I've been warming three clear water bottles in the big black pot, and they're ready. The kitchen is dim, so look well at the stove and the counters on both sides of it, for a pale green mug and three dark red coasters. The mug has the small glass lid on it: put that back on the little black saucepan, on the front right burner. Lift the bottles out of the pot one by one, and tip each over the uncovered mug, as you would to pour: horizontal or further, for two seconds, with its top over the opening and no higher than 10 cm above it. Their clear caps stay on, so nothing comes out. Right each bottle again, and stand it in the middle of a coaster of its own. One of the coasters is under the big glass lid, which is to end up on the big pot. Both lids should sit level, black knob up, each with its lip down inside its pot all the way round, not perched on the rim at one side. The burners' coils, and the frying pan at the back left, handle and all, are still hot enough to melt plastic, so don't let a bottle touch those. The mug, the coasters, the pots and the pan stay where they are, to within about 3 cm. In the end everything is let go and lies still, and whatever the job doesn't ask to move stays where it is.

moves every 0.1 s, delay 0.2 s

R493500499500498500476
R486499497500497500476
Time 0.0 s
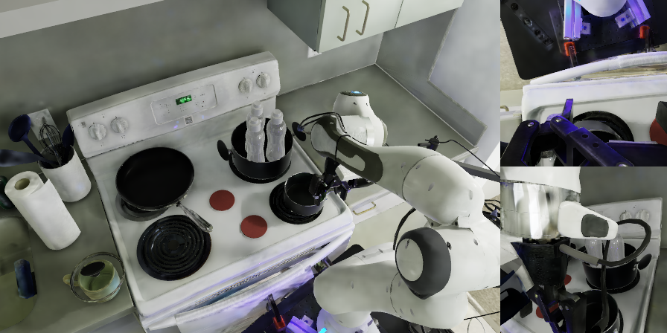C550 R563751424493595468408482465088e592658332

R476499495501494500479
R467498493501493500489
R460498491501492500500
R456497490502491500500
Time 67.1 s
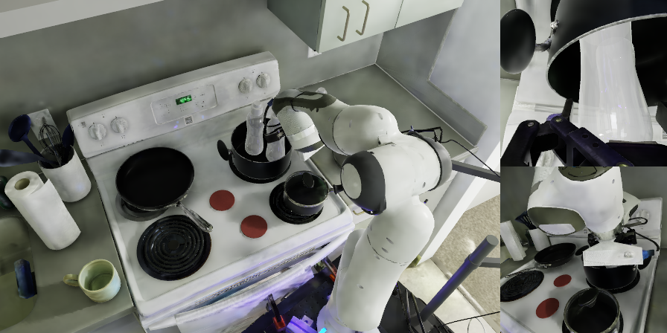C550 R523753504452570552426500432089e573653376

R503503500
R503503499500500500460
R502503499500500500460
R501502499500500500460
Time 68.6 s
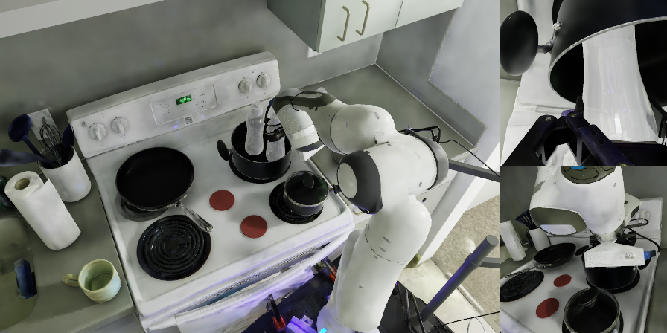C550 R524754505452570552426500432067e572653376

hold
hold
hold
hold
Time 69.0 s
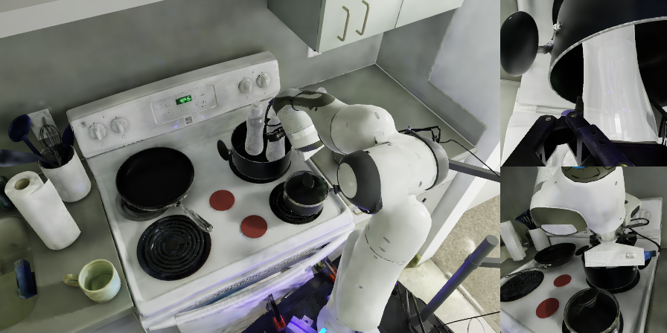C550 R524754505452571552426499433067e572653376

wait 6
R500495499
R500489499
R500476499
R500463499
R499441501503500502490
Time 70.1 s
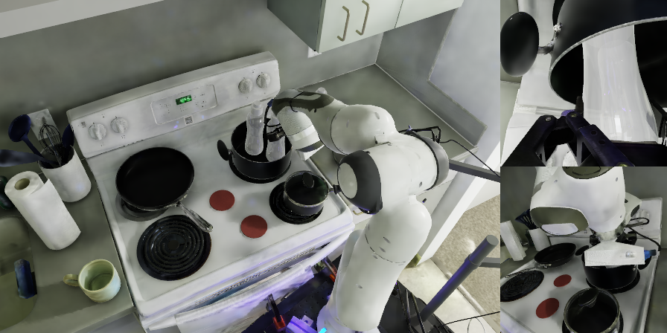C550 R524754505453572551426500432067e573653375

R498423502504501503490
R498412501504501504490
R498409498503500505490
R493415483504499501490
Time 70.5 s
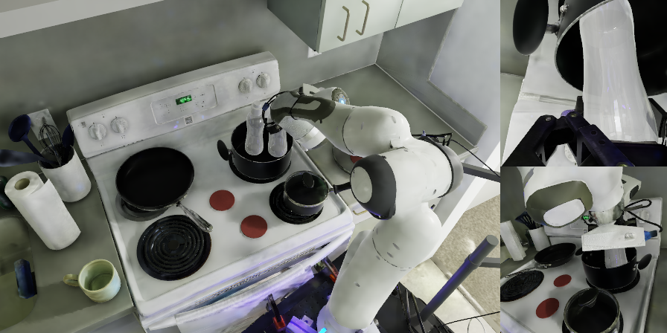C550 R524743505455574550426501433067e578652371

R487421470506498497490
R479438461507498495490
R475455456507497494490
R479470461505497495490
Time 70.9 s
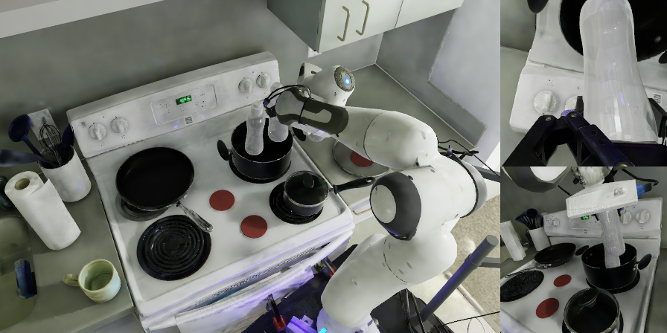C550 R522721501457573553427506432067e585652359

R479478463504497495490
R479480464503497496490
R475480463503497496490
R473479462502497497490
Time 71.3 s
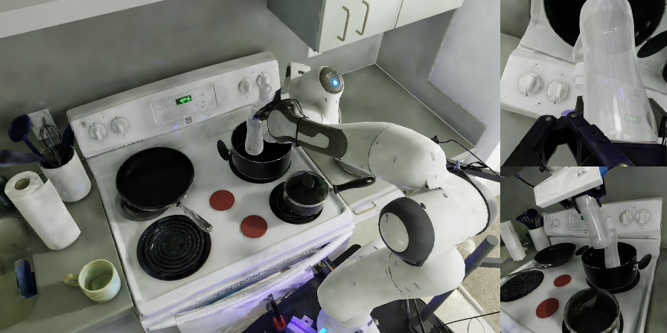C550 R514714490460574555430514430067e586653349

R472478461501497498490
R472478462501497498490
R472478463500498499490
R471478463500498500490
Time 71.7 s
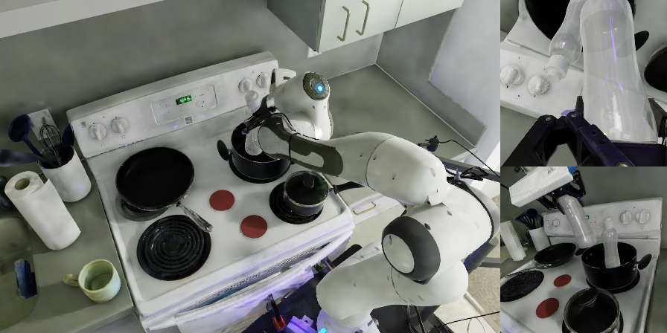C550 R505712479462575554433518428067e585654342

R470479464499499500490
R470479465499499500490
R469478465498499501490
R468477467498499501490
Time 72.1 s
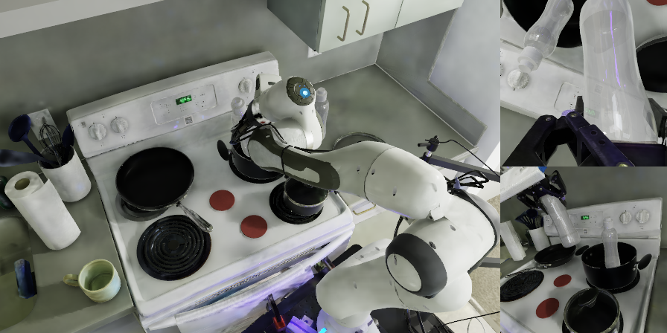C550 R496710468463577552435518426067e586655337

R466476468498498501490
R464474468498498501490
R461474468498497501490
R460474468498497502490
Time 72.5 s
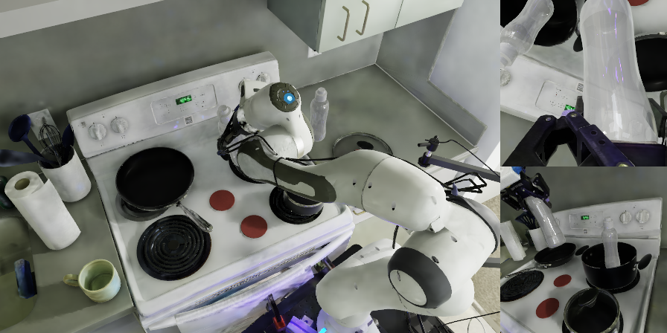C550 R487708458463579550436517425067e585656334

R458474468498496501490
R458475468498495501490
R456476468499494499490
R455477469500493498490
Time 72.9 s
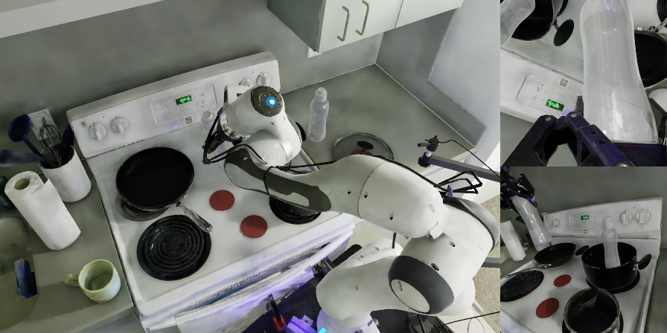C550 R477706449463580547438517424067e584656333

R454479470501492495490
R453480470502490492490
R453482470504489488490
R453483469506488484490
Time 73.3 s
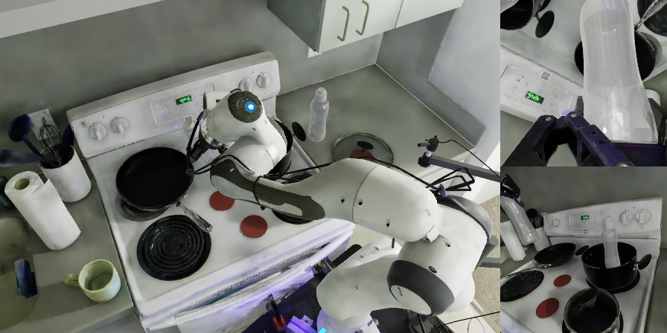C550 R466703438465582546445522420067e581655334

R453487469506488481490
R453490469506488479490
R455495471506489478490
R457499473505489477490
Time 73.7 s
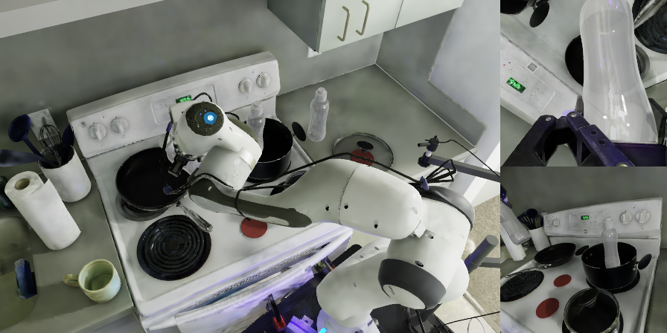C550 R457704429475584548458535416067e576654337

R460505474505489477490
R462510475504489477490
R464515476502489478490
R465518476501489478490
